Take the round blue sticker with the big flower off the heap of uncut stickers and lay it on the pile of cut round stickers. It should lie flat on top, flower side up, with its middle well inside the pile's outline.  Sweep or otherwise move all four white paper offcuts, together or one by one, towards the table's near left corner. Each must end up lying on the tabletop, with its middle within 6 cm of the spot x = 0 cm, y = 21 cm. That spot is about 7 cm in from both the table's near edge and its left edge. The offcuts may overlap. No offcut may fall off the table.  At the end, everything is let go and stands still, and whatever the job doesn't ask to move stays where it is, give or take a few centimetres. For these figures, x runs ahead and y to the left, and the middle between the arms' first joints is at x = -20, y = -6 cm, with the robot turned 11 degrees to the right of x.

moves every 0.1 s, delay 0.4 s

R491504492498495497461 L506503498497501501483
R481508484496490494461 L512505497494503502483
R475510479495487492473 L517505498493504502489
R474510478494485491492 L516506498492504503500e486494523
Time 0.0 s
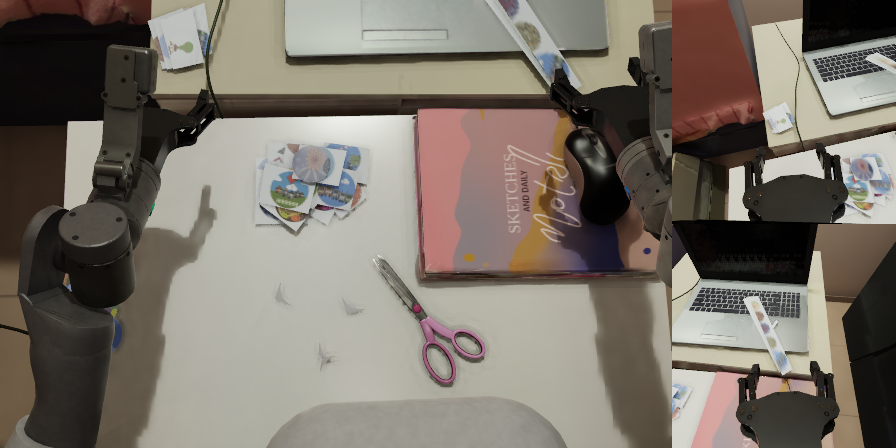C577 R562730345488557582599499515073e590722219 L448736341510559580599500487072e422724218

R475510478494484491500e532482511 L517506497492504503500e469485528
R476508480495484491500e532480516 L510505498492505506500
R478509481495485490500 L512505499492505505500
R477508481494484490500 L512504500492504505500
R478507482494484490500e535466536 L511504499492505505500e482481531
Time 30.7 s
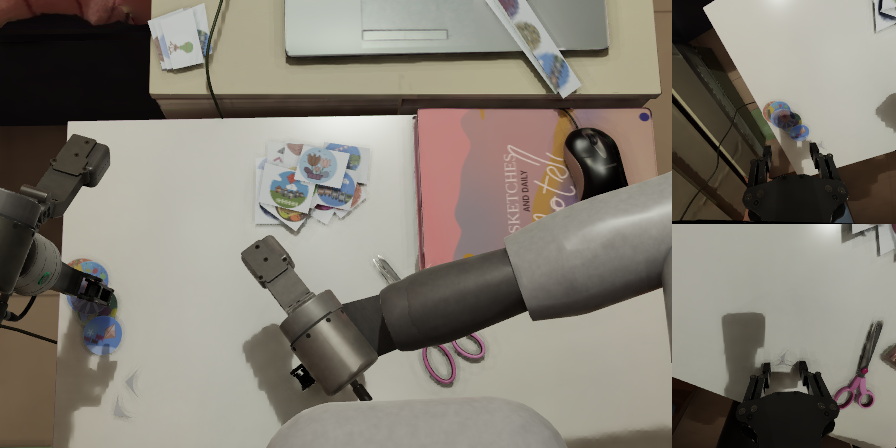C577 R492771271500600501579500561042e567682291 L422749289499600500595501469055e378656231

R499501498
R499501498
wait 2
R499501499500500500494
R499501499500500500494
R500501499499500500488
R501502500500500500488
R501501501500500500488
R501501501500500500489
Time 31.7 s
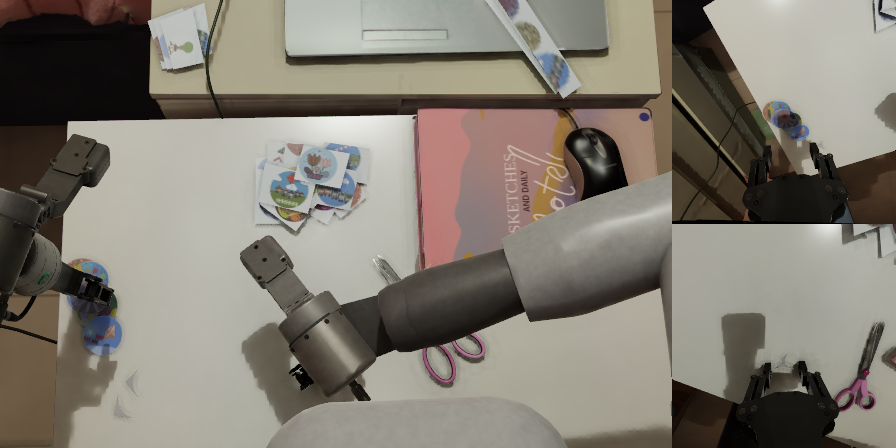C577 R491772271499600501579500561038e566682290 L422749289499600500595501469055e378656231

R501496500500499500494
R501492500500498500494
R500481501500491500494
R499471502501484500504
R496480501500490501500
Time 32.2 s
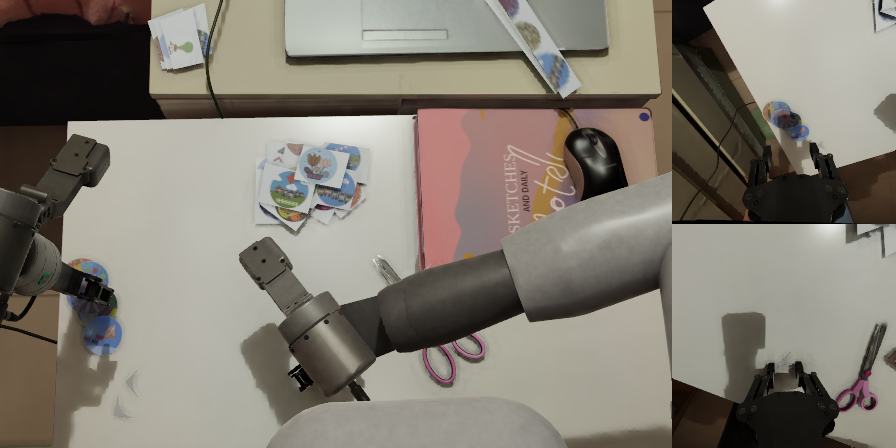C577 R491772270499600501579500561030e567682290 L422749289499600500595501469055e378656231

R496493499
R499498500
R499498501
R499498501
hold
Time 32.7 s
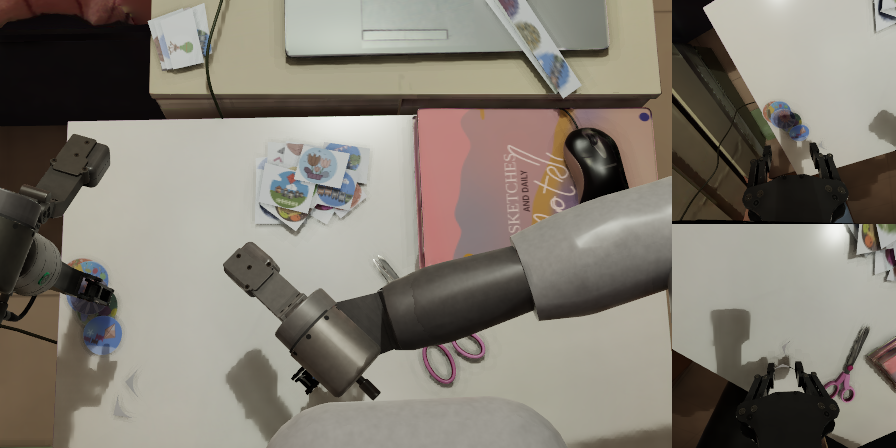C577 R492765270499600501569500573030e568682290 L422749289499600500595501469055e378656231

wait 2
R488497497501497503500
R475494493502495505500
R468494489503490509500e482490505
R468495489504487512500e487488505
R474497492506486512500
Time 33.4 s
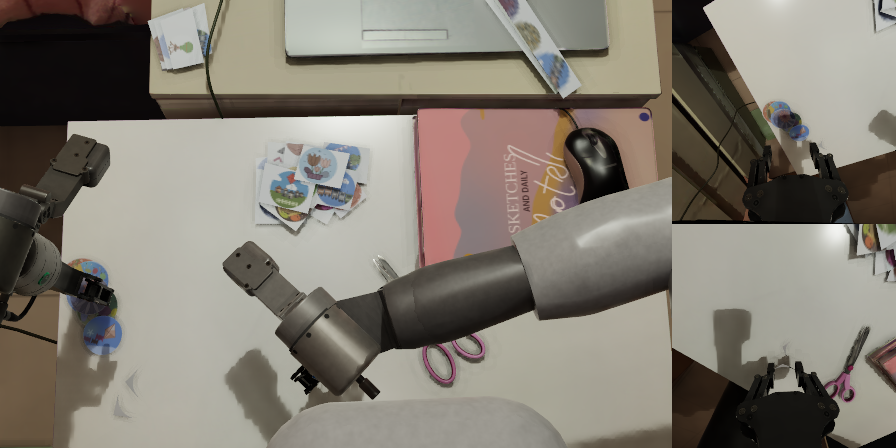C577 R491764271498600501568500573030e568682290 L422749289499600500595501469055e378656231

R475498490505486512500
R477499488504486512500
R477500488504486512500
R479502489504487512500
R479502489504487512500
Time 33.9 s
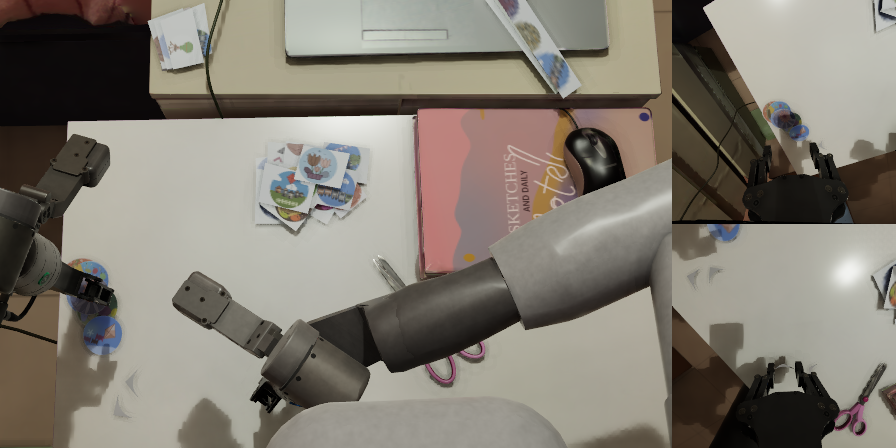C577 R475761267478597507552506585030e563680291 L422749289499600500595501469055e378656231

R479502488504486511500
R478502489505486511500e502512494
R476502490505487512500e502514494
R476503488503488512500
R474505489504487512500
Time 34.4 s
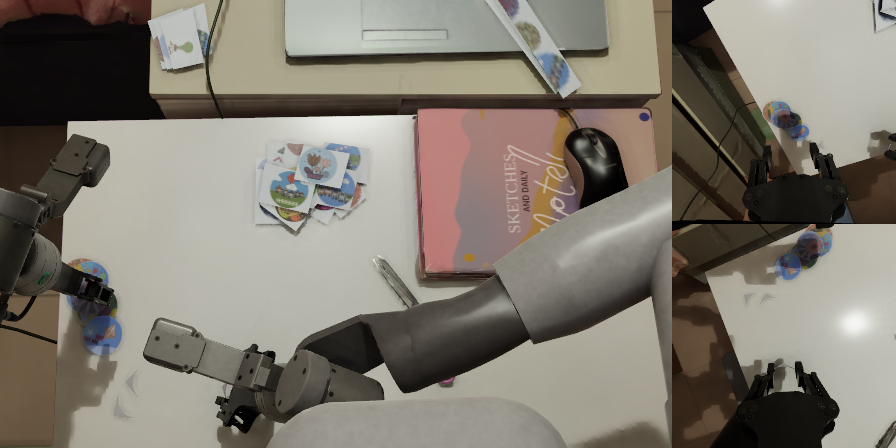C577 R462760263454589507528507596030e564683290 L422749289499600500595501469055e378656231

R473508488505486511500
R485507493503492506500e496511494
R488509495e495518491
R484509493499500501500
R482508492
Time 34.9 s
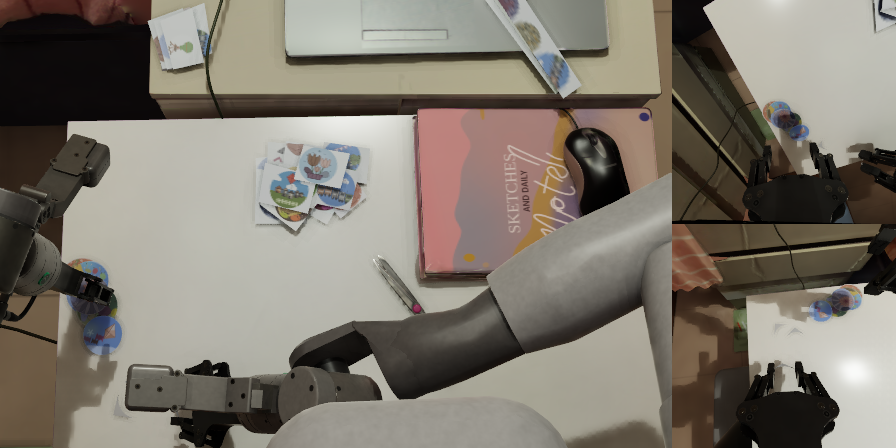C577 R448760257434575501502501600030e563687289 L422749289499600500595501469055e378656231

R487506494500499501500
R491507495e496515490
R493508496e499517489
R493506496
R493505497
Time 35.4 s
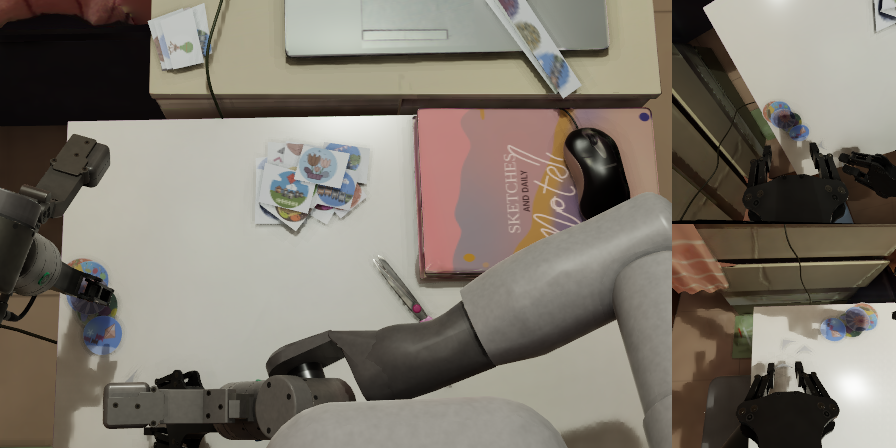C577 R441764255431572499498499600030e558692285 L422749289499600500595501469055e378656231

R493504496
R494505496e499512491
R494505496e500514489
R496503497
R499501499
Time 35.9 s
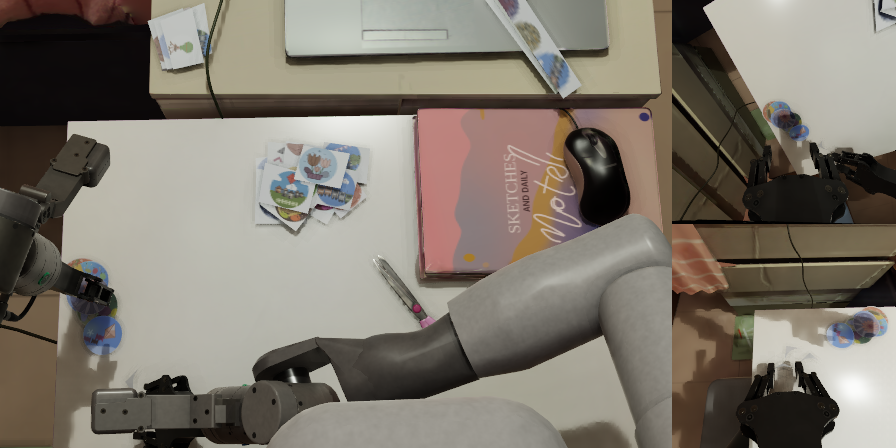C577 R437767254431572499498499600030e556697282 L422749289499600500595501469055e378656231

R499500498
R499500498
hold
hold
hold
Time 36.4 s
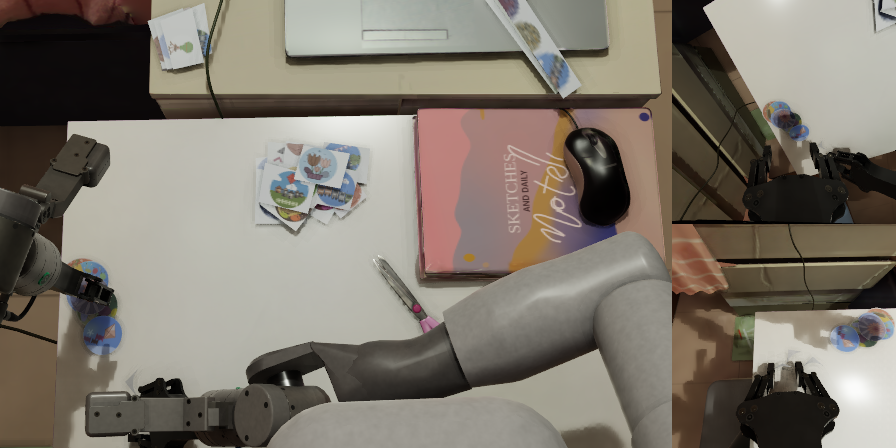C577 R436769253431572499497499600030e556700280 L422749289499600500595501469055e378656231

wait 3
R500499500500499500514
R500498500500499500513
R509490505501500500509
R518483507e524500502
R526483512501498497500e527494505
R530485511501496494500
R531489514504492491500
R532494515505490489500
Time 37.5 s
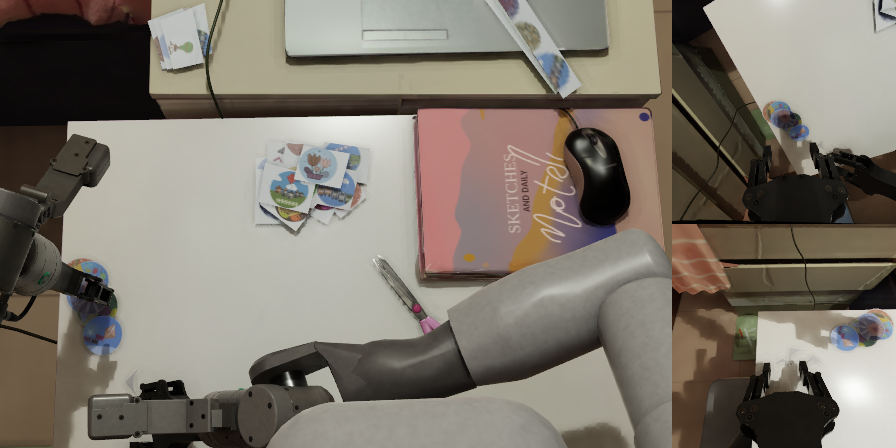C577 R438767254431572498496498600042e557699281 L422749289499600500595501469055e378656231

R532497517506489487500
R532500515506488486500
R530499515507488486500e494468515
R529499514507488486500e491466513
R528499512506488486500
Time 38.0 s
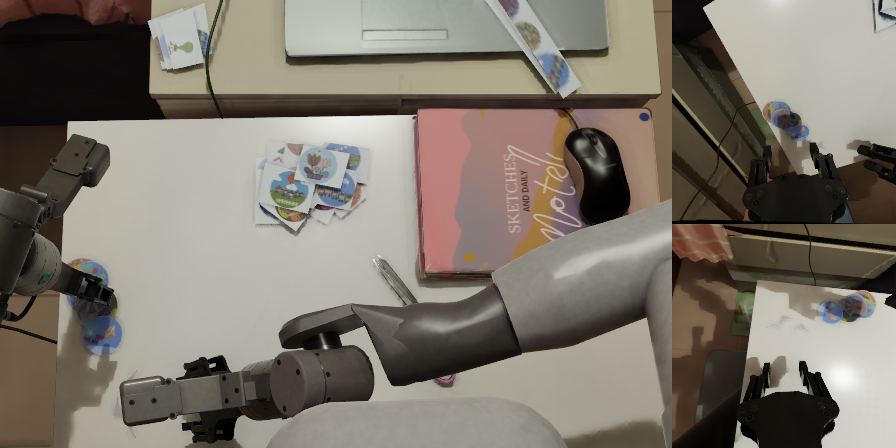C577 R453762259443582494483496598042e565690287 L422749289499600500595501469055e378656231

R529500514507488486500
R530501516507488486500
R531501516507488486500
R529502516507489487500
R525502514505491489500
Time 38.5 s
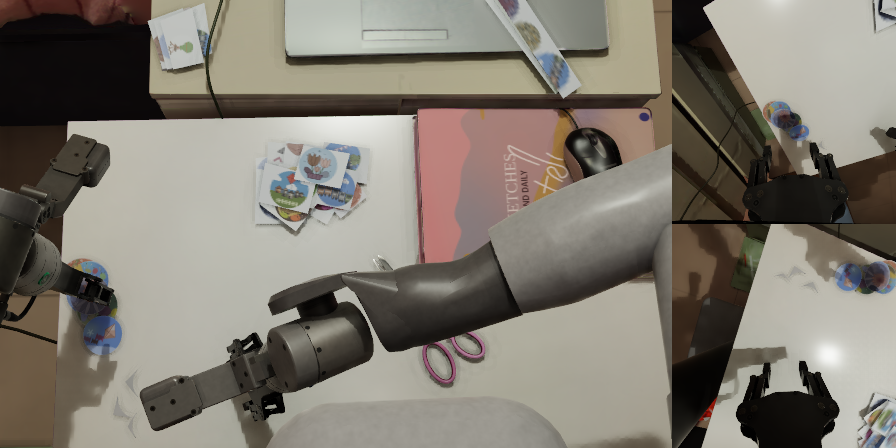C577 R469762264467594492461494592042e562673293 L422749289499600500595501469055e378656231

R520502511504494492500
R512501508503497495500
R511502505502497496500
R511502505502497497500
R511502505501498497500
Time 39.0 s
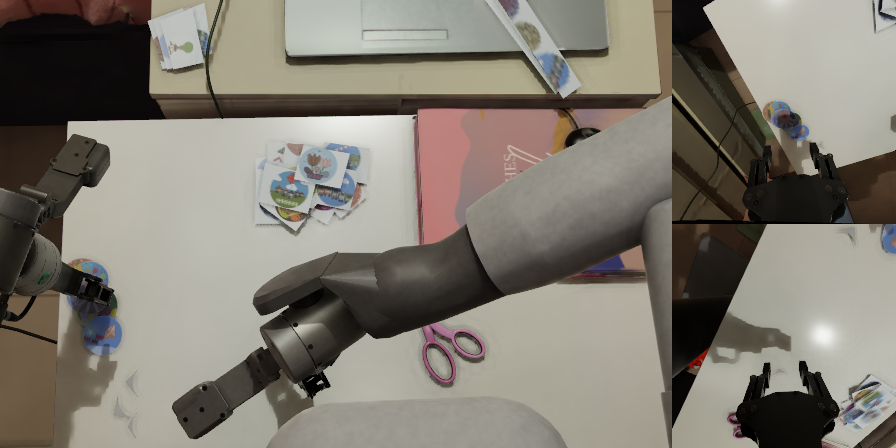C577 R482763270489599497443496582042e554657295 L422749289499600500595501469055e378656231

R510501503501498497500
R508501504501498498500
R508501503501498498500
R509501503501498498500
R508501502e503502501
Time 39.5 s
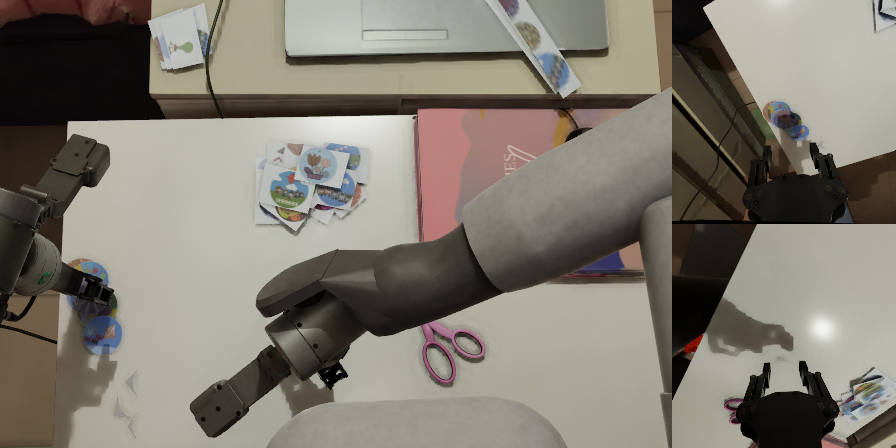C577 R487764272495600500439498579042e553654295 L422749289499600500595501469055e378656231

R505500502e503504501
hold
hold
hold
hold
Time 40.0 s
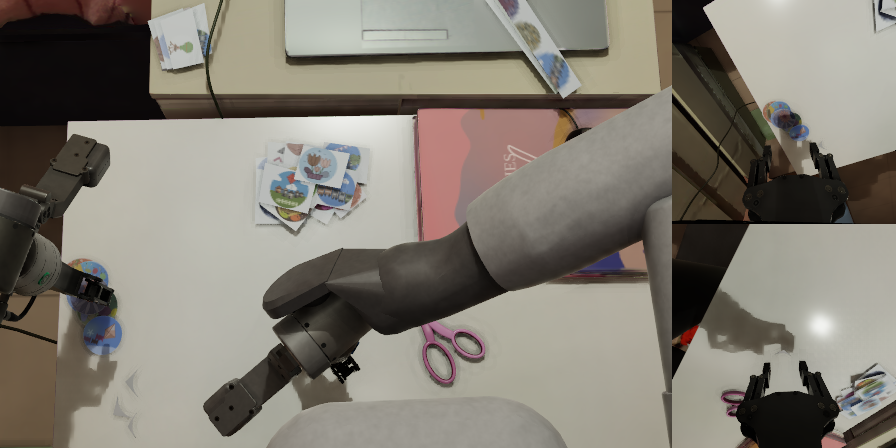C577 R491765274498600501436498577042e553652295 L422749289499600500595501469055e378656231

R500505498
R499510497
R500512497
R501510497
R501506499
R501506500
R500507501
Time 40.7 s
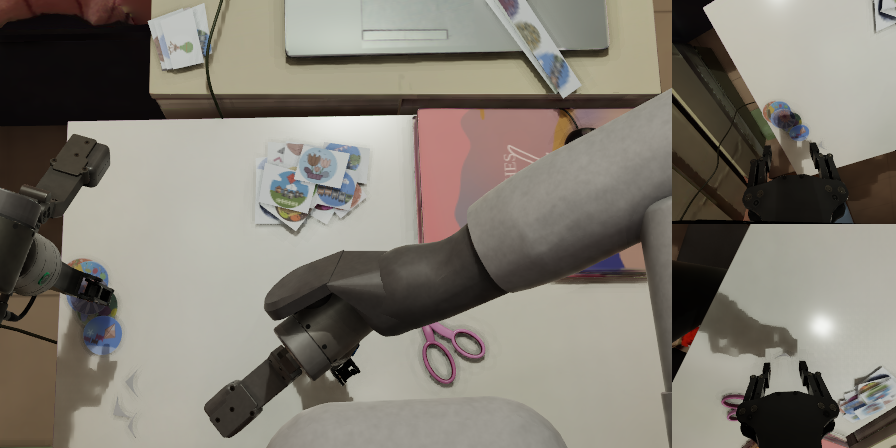C577 R490767273497600501437498577042e553654295 L422749289499600500595501469055e378656231

R500508500
R500508501e501513499
R501506500e502511500
R501502499
R500501499
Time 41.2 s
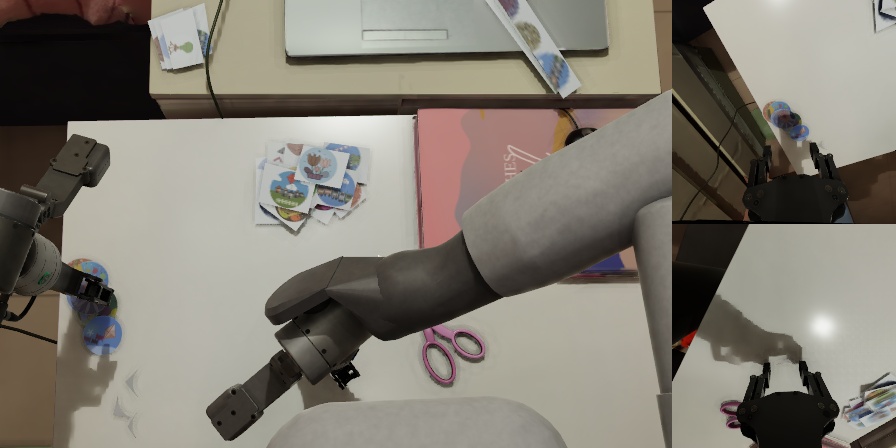C577 R490770272498600501437498577042e553657295 L422749289499600500595501469055e378656231

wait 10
R500501499500500499494
R500501499500500499494
R500502499500500500488
R500502500500500500488
R500501501500500500488
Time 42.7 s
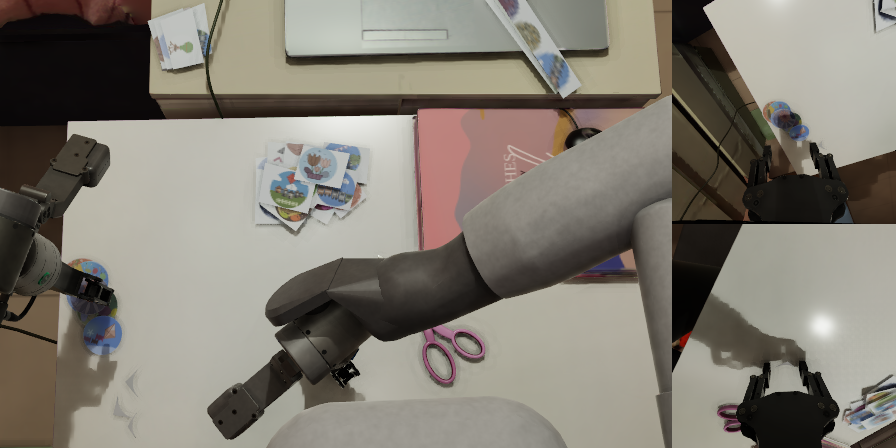C577 R491772273498600501437498577041e553660295 L422749289499600500595501469055e378656231

R500500502501500500489
R500496502501500500494
R500491502501500500494
R500480502500500500494
R500472501500500500504
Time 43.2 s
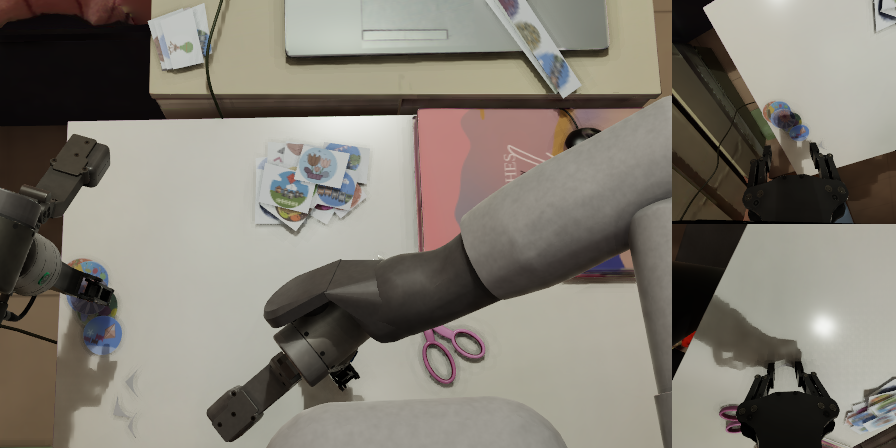C577 R491772272498600500437499577030e553659295 L422749289499600500595501469055e378656231

R500480503e506491501
R500492502
hold
hold
hold
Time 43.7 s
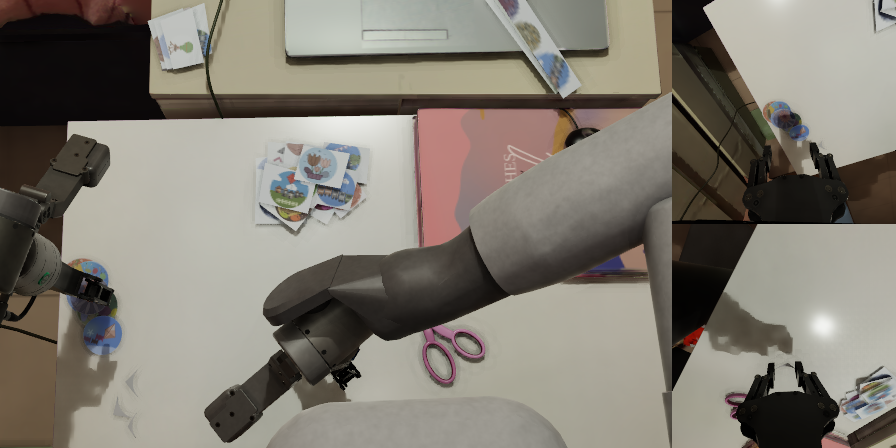C577 R491765272498600501436498577030e554656295 L422749289499600500595501469055e378656231

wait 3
R487497497499502502500
R474494494498505506500
R467495491496509511500
R468497490494512513500
R471498491493513514500
R472498491493512515500
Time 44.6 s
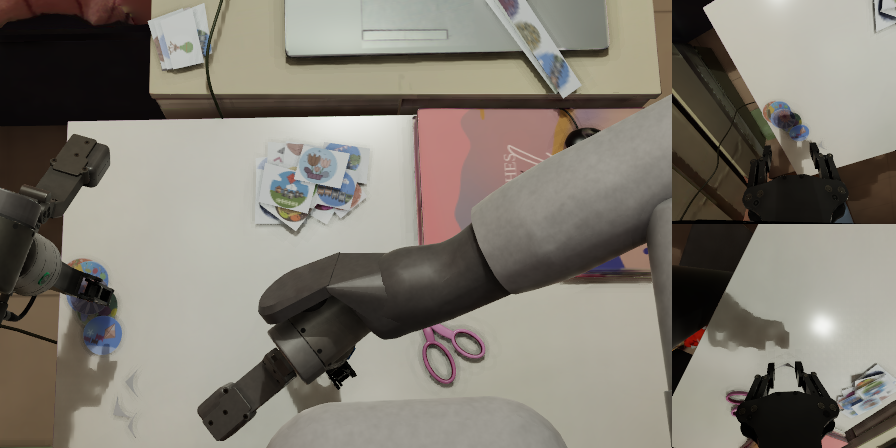C577 R488763272496600500438497579030e556657295 L422749289499600500595501469055e378656231

R474499490493512515500e518530493
R474500490493513515500e515529491
R475501491494513514500
R475501490493512514500
R474501489493512514500
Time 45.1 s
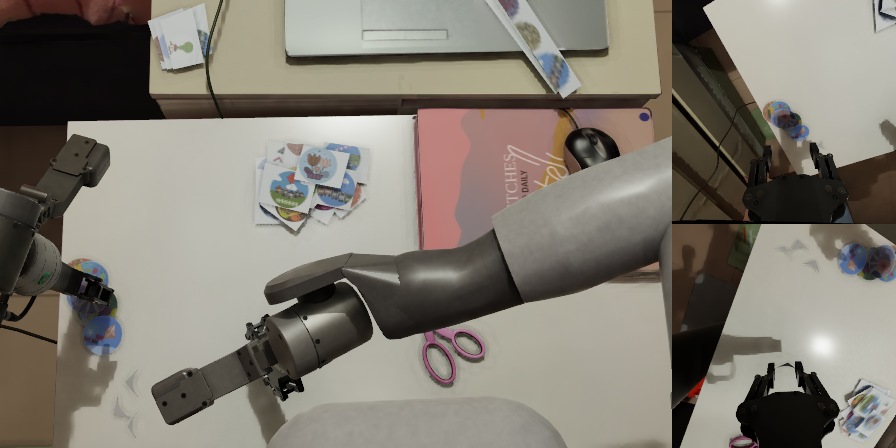C577 R472761268471596495457492590030e563672294 L422749289499600500595501469055e378656231

R474501491493513514500
R472504489493513514500
R471507490493512514500
R483506492495507508500
R487509494498503503500
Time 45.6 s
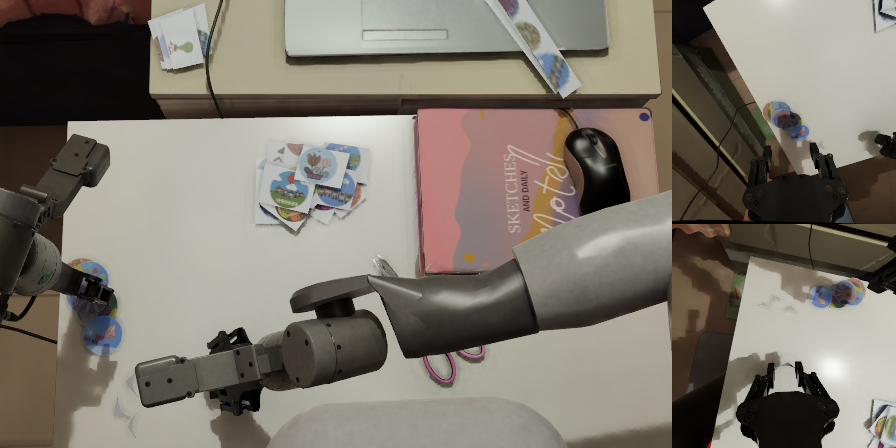C577 R457760265446584495480493598030e570688288 L422749289499600500595501469055e378656231

R482509496499502502500
R483510494499502502500
R488508495
R492509496
R492509497e494509492
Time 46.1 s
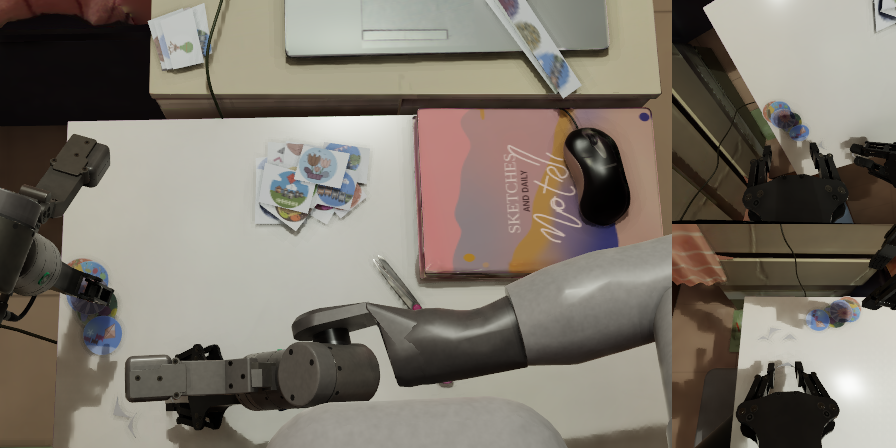C577 R446762262432573498495498600030e569699280 L422749289499600500595501469055e378656231

R494508497e495510492
R494506496
R494505498
R494506498
R494506497
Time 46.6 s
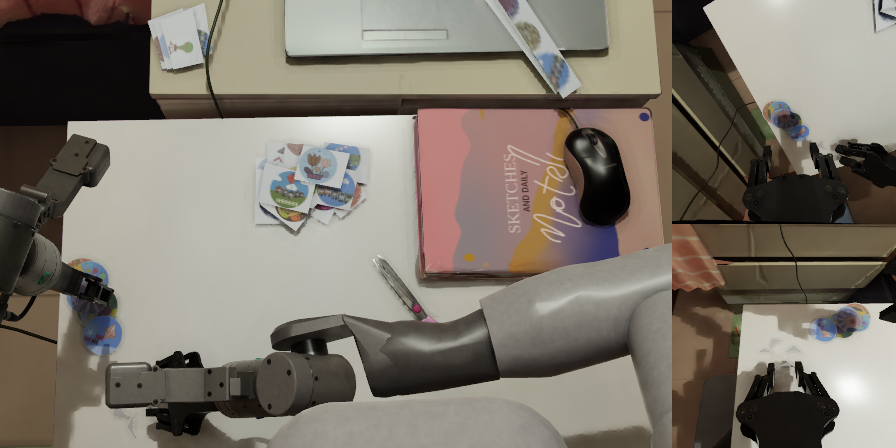C577 R441766260431572498496498600030e564703278 L422749289499600500595501469055e378656231

R497505497
R499503498
R500502498e501504496
R500502498e501504496
hold
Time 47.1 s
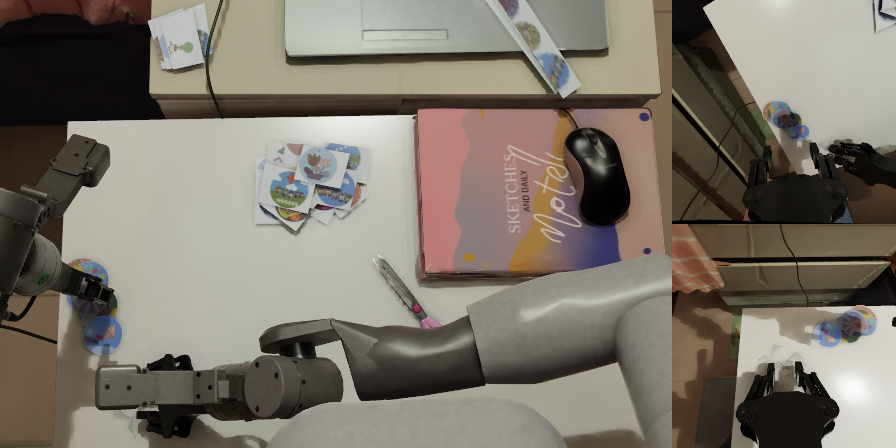C577 R438768260431572498497499600030e562705276 L422749289499600500595501469055e378656231

hold
hold
R501500500500500500514
R501499500500500500511
R507490500500500500507
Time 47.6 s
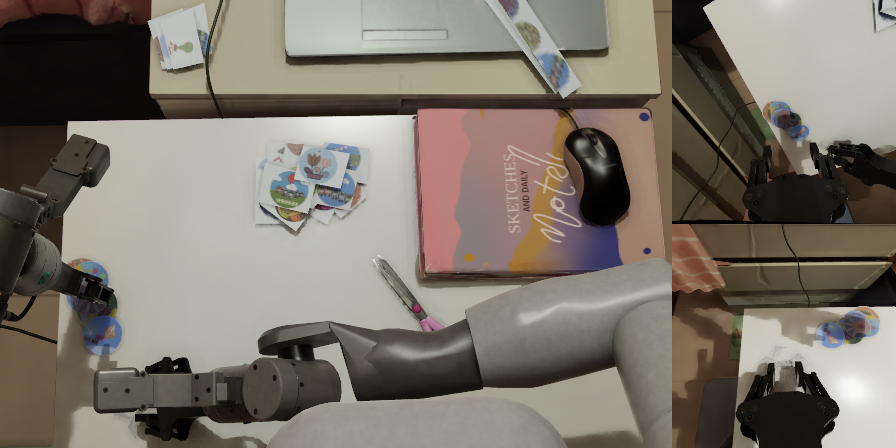C577 R438768259431572498496499600030e562706275 L422749289499600500595501469055e378656231

R513482500
R516476502
R517474502
R516474502e519499499
R515476502e518499498
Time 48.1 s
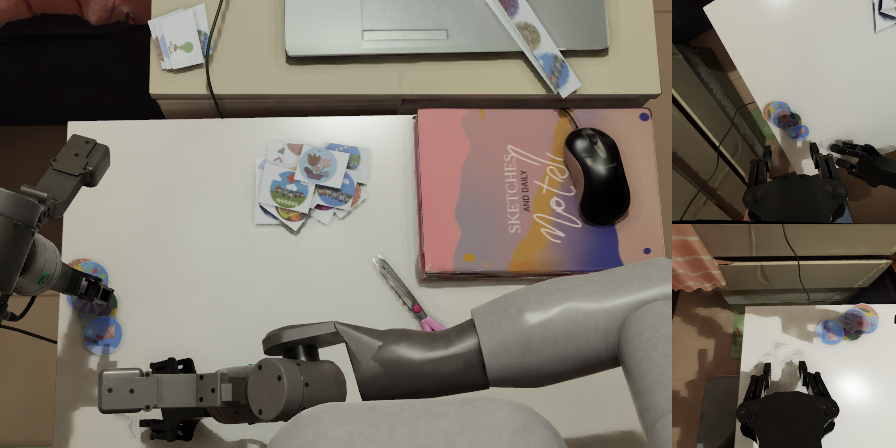C577 R440766259431573498496499600040e564705275 L422749289499600500595501469055e378656231

R508486500
R502495500
hold
hold
hold
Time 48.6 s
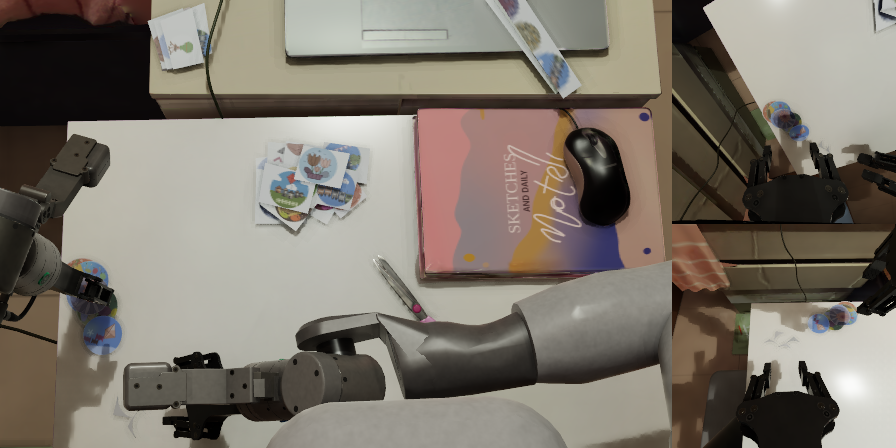C577 R448756259431573498496499600040e572704276 L422749289499600500595501469055e378656231

hold
hold
hold
hold
hold
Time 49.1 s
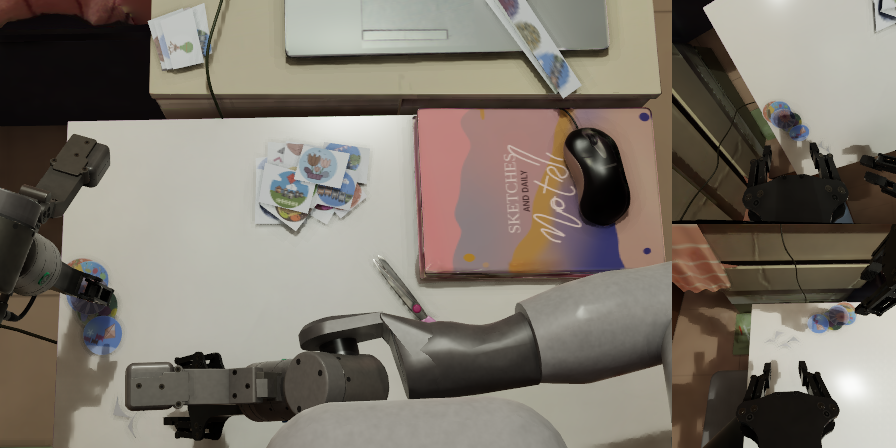C577 R448755259431572498496499600040e573704276 L422749289499600500595501469055e378656231

hold
hold
hold
hold
hold
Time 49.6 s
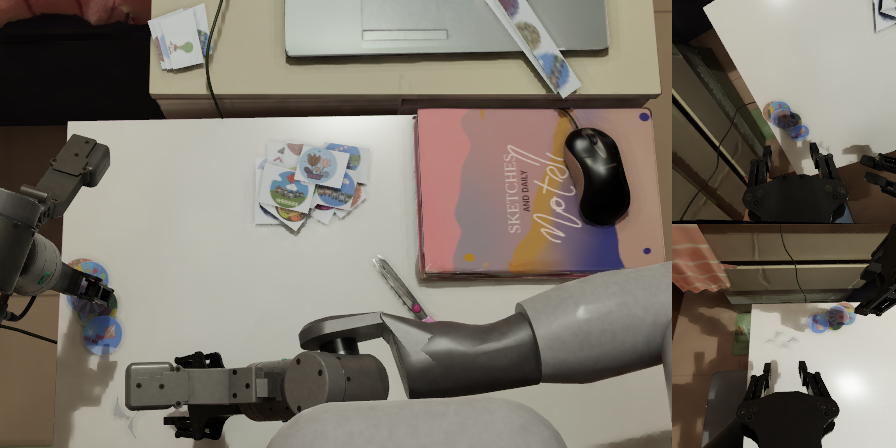C577 R448755259431572498496499600040e573704276 L422749289499600500595501469055e378656231

hold
hold
hold
hold
hold
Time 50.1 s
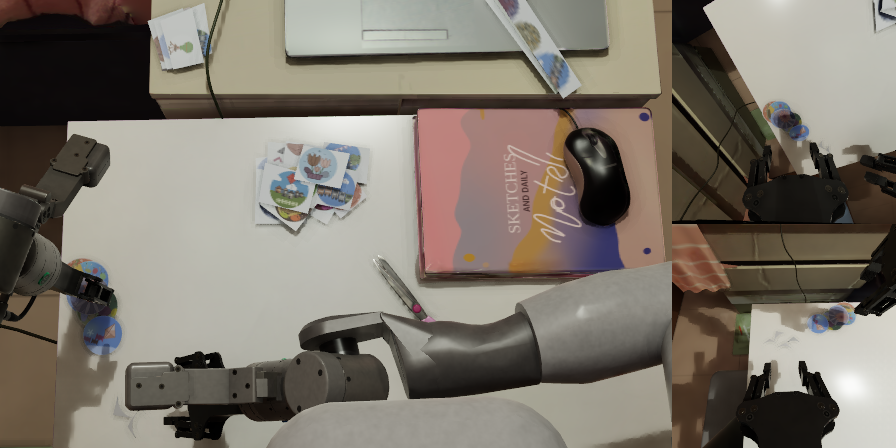C577 R448755259431572498496499600040e573704276 L422749289499600500595501469055e378656231

done
